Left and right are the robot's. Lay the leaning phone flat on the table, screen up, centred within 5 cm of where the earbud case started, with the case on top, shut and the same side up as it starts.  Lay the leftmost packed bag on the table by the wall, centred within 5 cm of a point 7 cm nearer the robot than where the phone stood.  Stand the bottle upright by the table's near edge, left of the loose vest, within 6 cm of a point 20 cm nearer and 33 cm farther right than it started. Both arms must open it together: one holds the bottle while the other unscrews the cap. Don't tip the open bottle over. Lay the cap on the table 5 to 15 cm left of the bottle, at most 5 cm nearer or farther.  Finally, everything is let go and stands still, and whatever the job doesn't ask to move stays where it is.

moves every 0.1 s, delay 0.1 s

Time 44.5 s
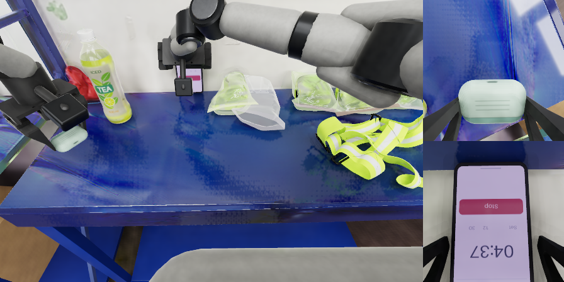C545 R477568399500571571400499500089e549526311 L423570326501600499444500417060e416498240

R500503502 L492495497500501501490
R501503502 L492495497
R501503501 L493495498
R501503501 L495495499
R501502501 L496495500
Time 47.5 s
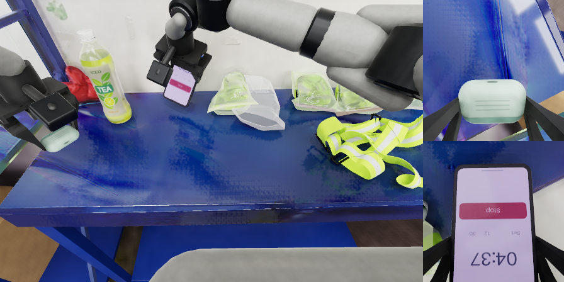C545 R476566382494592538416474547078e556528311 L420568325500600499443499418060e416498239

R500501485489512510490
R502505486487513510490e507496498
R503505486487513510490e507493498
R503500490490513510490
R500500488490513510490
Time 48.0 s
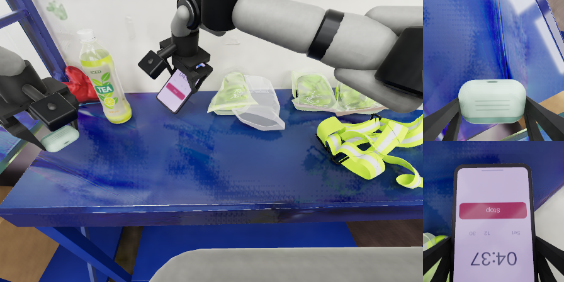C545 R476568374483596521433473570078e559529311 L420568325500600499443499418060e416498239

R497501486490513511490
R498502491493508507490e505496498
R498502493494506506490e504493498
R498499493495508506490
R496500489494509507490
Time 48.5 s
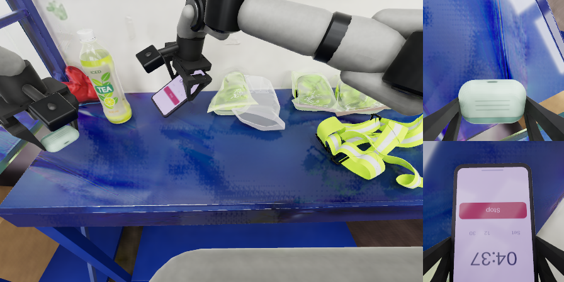C545 R474570369473596511449476583078e561530310 L420568325500600499443499418060e416498239

R493502487494507507490
R493504488493507506490
R493503488494507506490
R492502489495507506490
R491502487495505505490e500504500
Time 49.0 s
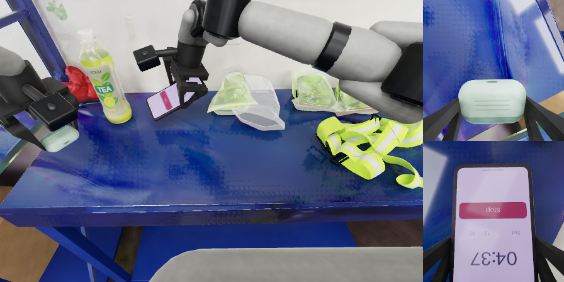C545 R471572363464593505463480591078e562533310 L420568325500600499443499418060e416498239

R491502488495505505490e499505500
R490502487496505505490
R488503486495505505490
R489503487495505505490
R493500492497503503490
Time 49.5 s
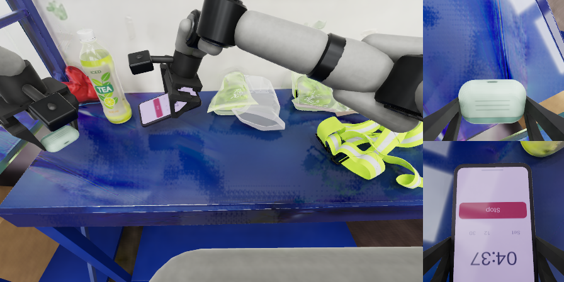C545 R467574357458591502473486595078e561538311 L420568325500600499443499418060e416498239

R492499491497502503490
R491501490497504504490
R488502487496504505490
R488503486495504505490
R489502488496504505490
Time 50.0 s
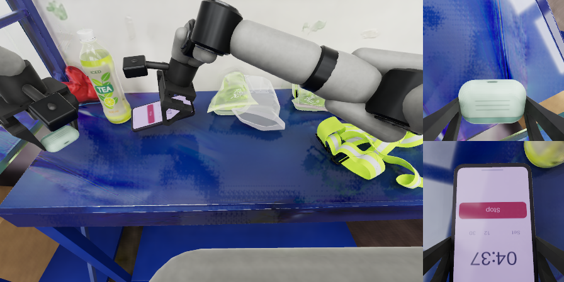C545 R464576352453588499480490597078e560543311 L420568325500600499443499418060e416498239

R490501488497504504490
R490502488496503504490
R490503489496503504490
R491504490497503504490
R491503490497503503490
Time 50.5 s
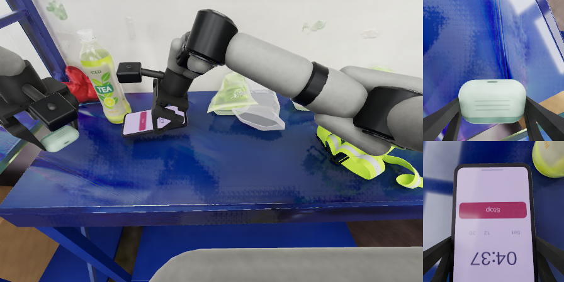C545 R460579348447585498487495599078e558549310 L420568325500600499443499418060e416498239

R492502490497503503490
R492501491497502503490
R493501492498502503490
R494501493498502503490
R496500495
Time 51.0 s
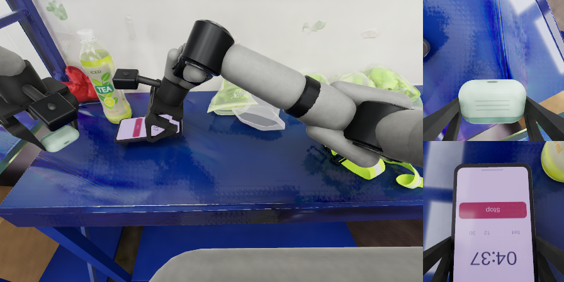C545 R457581344444583497491498600078e556554309 L420568325500600499443499418060e416498239

R497501497
R498501498
R498502498
R498503498
R498503498
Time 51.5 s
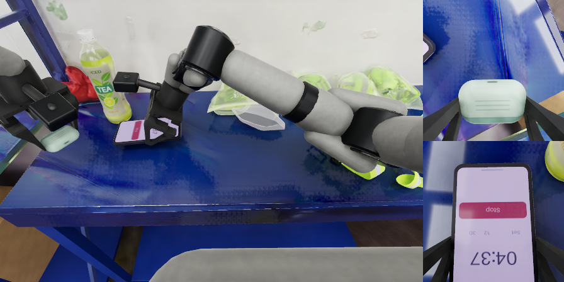C545 R456582344443582496492499600078e556556309 L420568325500600499443499418060e416498239

R498504498
R498505498499501500490
R498504499
R498504499
R499504499
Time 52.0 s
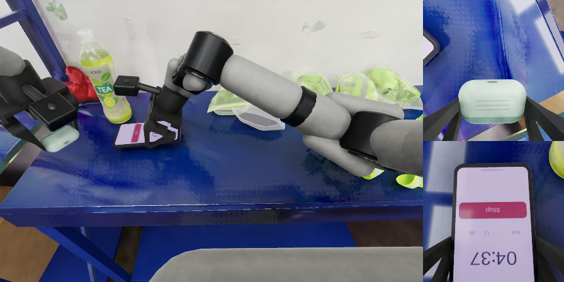C545 R456584343443582496493500600078e556557308 L420568325500600499443499418060e416498239

R499505499e503499500
R499504500e503498500
R499503499
hold
hold
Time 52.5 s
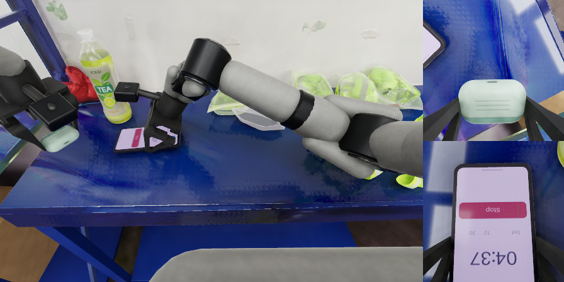C545 R455587343443582496493501600078e556558308 L420568325500600499443499418060e416498239

hold
hold
R500499500500500501514
R500499500500500501513
R501499500500500501512
R501500500
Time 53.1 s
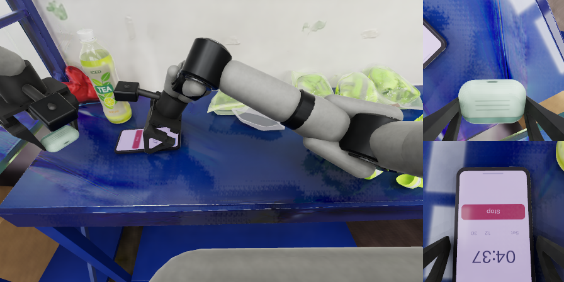C545 R455586343443582496493500600089e556558308 L420568325500600499443499418060e416498239

hold
hold
hold
R503496500
R507491500
R509487500
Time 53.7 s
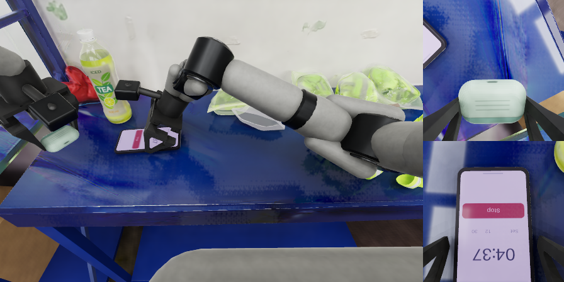C545 R456585343442581496493499600089e557557308 L420568325500600499443499418060e416498239

R510487500
R508490499
R509492501501497497500
R511492502502494496500
R512490504504493496500
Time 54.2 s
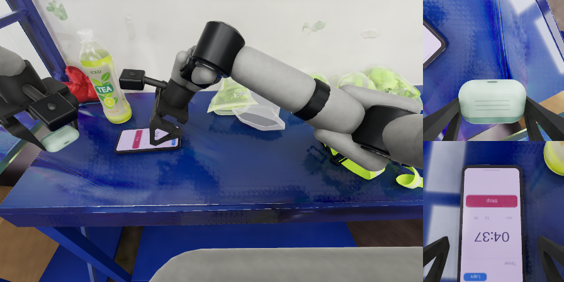C545 R461579344443582496490497599089e561553309 L420568325500600499443499418060e416498239

R512490503504494496500
R511492503503495497500
R510492503504492496500
R511493505506490495500
R513493507507490494500
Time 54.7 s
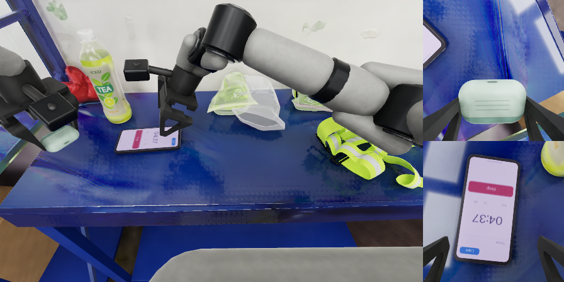C545 R465574346448585496477490597089e565544309 L420568325500600499443499418060e416498239

R514494508507490493500
R514495508506490493500
R514494508506490494500
R514494508507490494500
R515495508507490493500
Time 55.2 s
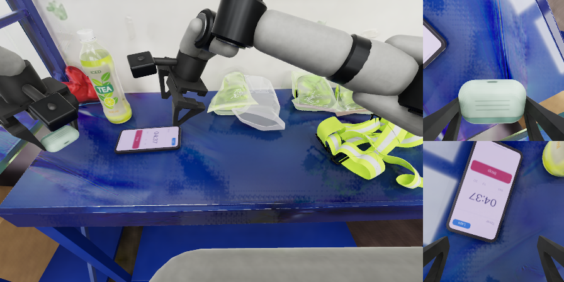C545 R470570350455589498458481589089e569536309 L420568325500600499443499418060e416498239

R514494508507490493500
R514494508507490493500
R514494508506490493500
R514495508506490493500
R515494509507490494500
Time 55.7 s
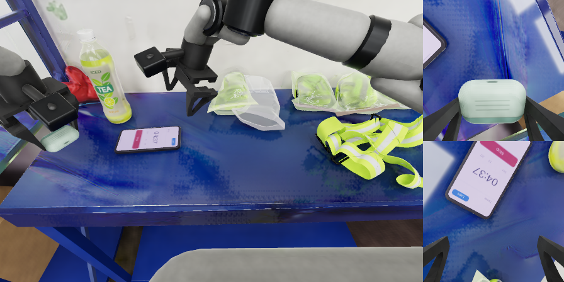C545 R476567353464593501441476577089e572529307 L420568325500600499443499418060e416498239

R515493509507490494500e505481495
R515494509506491493500e504479495
R514493510507491494500
R513494509507491494500
R515495509506491494500
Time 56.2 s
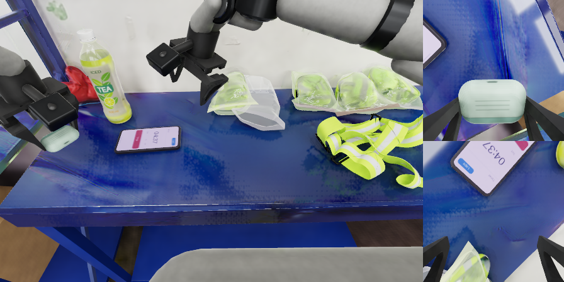C545 R481563357470595507426473561089e574523305 L420568325500600499443499418060e416498239

R512497508504494495500
R511498508503496496500e500486496 L505502502
R511498509504495495500e500484495 L510503505
R512496511506494496500 L514504507
R511497510505494496500 L516504507
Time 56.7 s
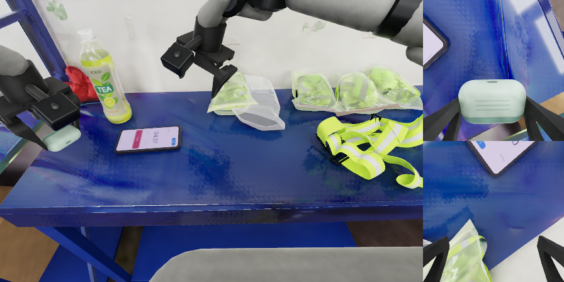C545 R486562360475596511418474550089e574519304 L422569326500600499443499418060e416498240

R511499510504495496500 L514504506
R510499509503496497500 L513504507
R509499508503497497500e499490497 L514504508
R510499509503497497500e499489497 L516505508
R510499509504497497500 L517505507
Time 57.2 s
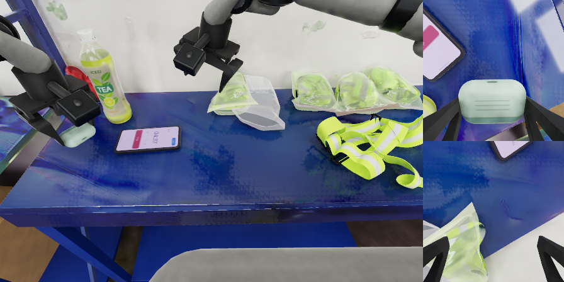C545 R490561364478597514413474542089e575517303 L428570329499600499443499418060e416498244

R508499508503496497500 L516505507
R508500509503496497500 L516506507
R509501509503497497500 L516506507
R508500507503497497500 L516506507
R508500509503497497500e498493498 L516506506
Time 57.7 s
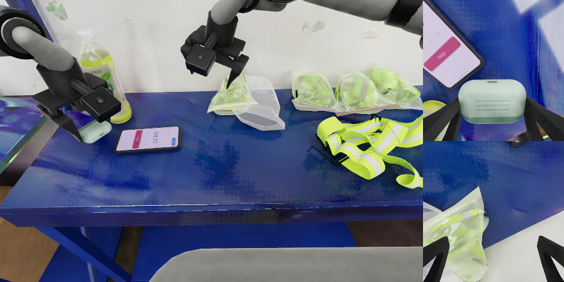C545 R493562367481597517409476534089e575516303 L434571333499600500443499418060e417497248

R509500510503497497500e497493498 L516507506
R508499510504497498500 L517507507
R507501509503496498500 L516507507
R508502510503496497500 L517506507
R509502511503497497500 L517505507
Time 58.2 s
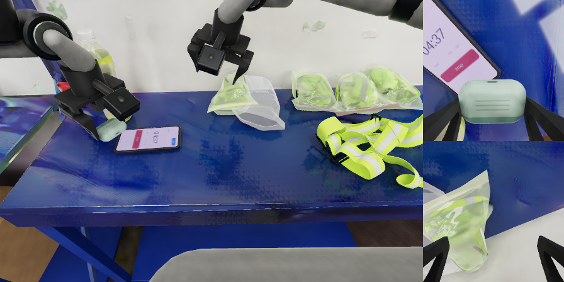C545 R498562372483596520407478528089e574515303 L440573336499600499443498418060e418497252

R506501509503496498500 L517504507
R506502509503496498500 L517504508
R508503511503496498500 L516506508
R508503511503496498500 L515508507
R509503512503496498500 L514509506
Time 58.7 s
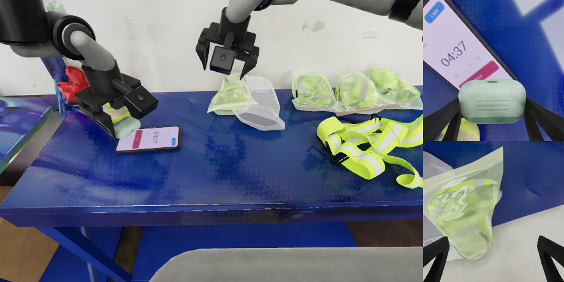C545 R502562376484596524404479519089e574516303 L447575339499600499443498418060e419497257

R508503511503496497500 L513508505
R506503510502496498500 L512508505
R504503508502497498500 L510507505
R505502508502497498500 L509507505
R505502507502497498500 L509506505
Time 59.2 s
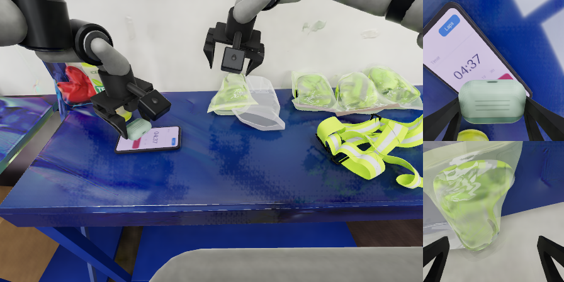C545 R505563381486595527402482512089e573517304 L451578340499600499443498418060e420498261

R504502507502498499500 L508505504
R502503504 L506503503
R502502504501499499500 L503504502
R503502504501498499500 L503506502
R503502505 L503507502
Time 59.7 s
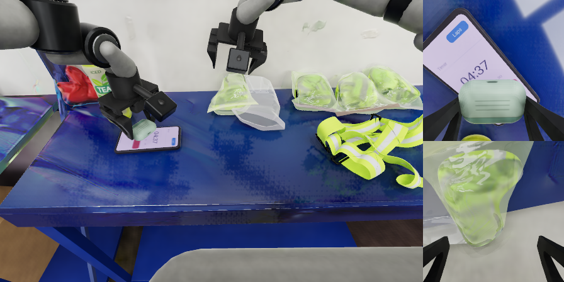C545 R507563383486595528402483509089e572517305 L453579341499600499443499418060e420498263

R503502505501499499500 L503508501
R503502505502498498500 L501508501
R502502504 L501508501
R502502505 L501508501
R503502505501499499500 L502508500
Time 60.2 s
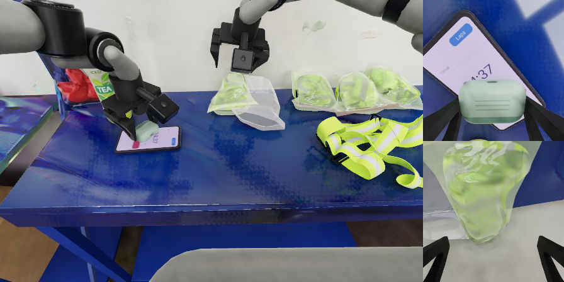C545 R509564385487595530401484506089e571518305 L454581342500600499443499418060e420499264

R503502505501498499500 L501508500
R502502504501498499500 L501509500
R503502504501498499500 L501510499
R503502504 L501510499
R502502504 L500508499
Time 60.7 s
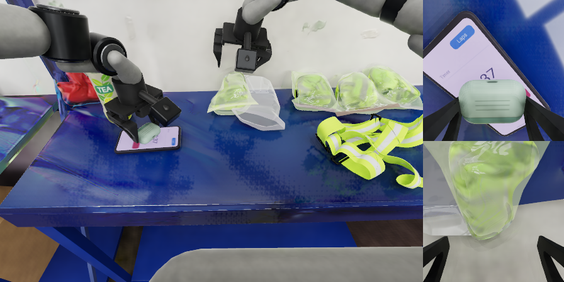C545 R510564387487594531401485503089e571518306 L454583342500600500443500418060e420499265

R500502502 L500506499
R499502501 L500505499
L500505500
L500503500
hold
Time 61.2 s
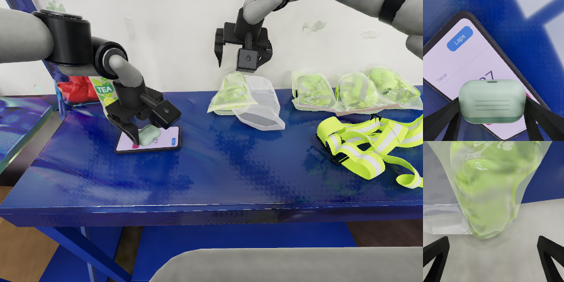C545 R511564387487594531401485503089e570518306 L455584342500600499443499418060e420500265

hold
hold
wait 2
L500500500500501500520
L500500500500501500520
L500500500500500500518
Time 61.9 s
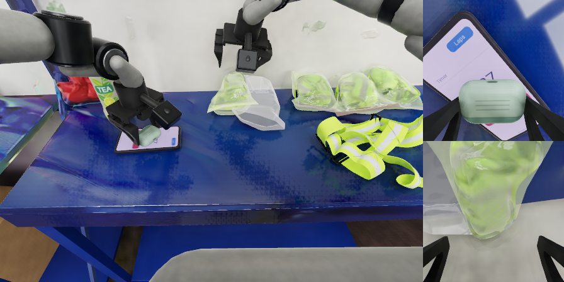C545 R510565387487594531401485503089e570518306 L454584342500600499443499418075e420500265

hold
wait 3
L500495500
L500488500
L500484500
L500481499
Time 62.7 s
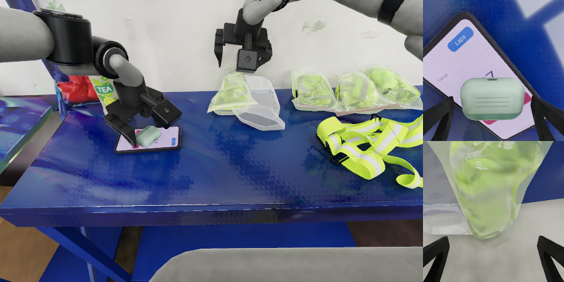C545 R510565387487594531401485503089e570518306 L455583342500600499443499418077e420499265

L500481500
L499482501501502500500
L499482501
L498481502500502500500
L497480502500502500500
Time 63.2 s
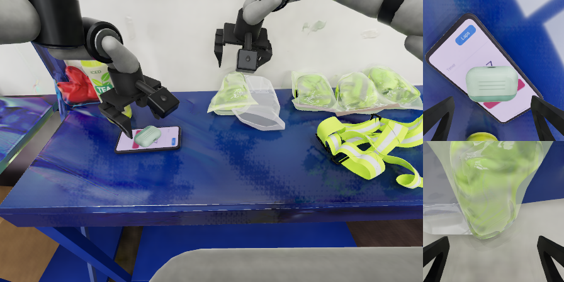C545 R510565387487594531401485503089e570518306 L454575342500600499441499419077e420498263

L497481502500503500500
L498481501
L498481502500502500500
L498481501501503500500
L498486501
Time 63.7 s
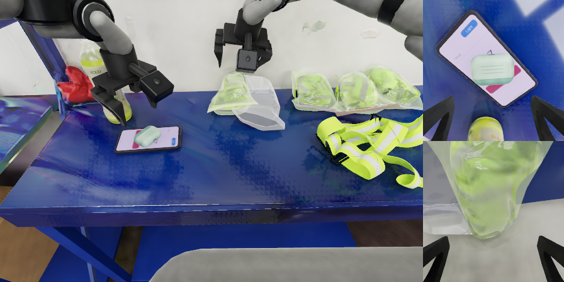C545 R510565387487594531401485503089e570518306 L454568343500600500437500422077e421496262

L497486501500502501500
L497484502500504501500
L497481504500505500500
L497482503500505500500
L497483503500505500500
